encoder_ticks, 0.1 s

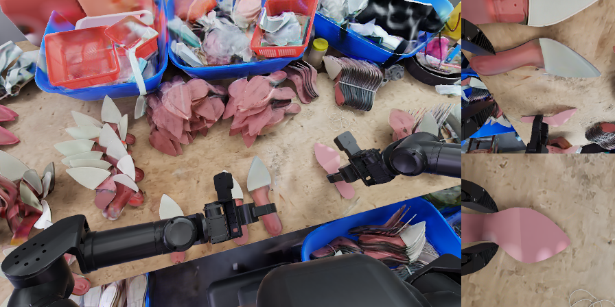R joints 48 -111 -18 -116 -112 34 -22, 364 -366 24, 24 3 -97, 29 -96 4, 49. L joints 102 131 70 -133 140 -2 34, 285 -55 92, 12 -68 -73, -12 -74 67, 74. Camera 159 80 856, 41 -9 -91, -22 -97 -1
2599,784,1846,725,776,2431,1794,49,3208,3533,2850,530,3639,2028,2431,74

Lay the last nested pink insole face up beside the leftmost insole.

2560,799,1852,715,767,2463,1788,31,3230,3441,2833,561,3538,2110,2200,74
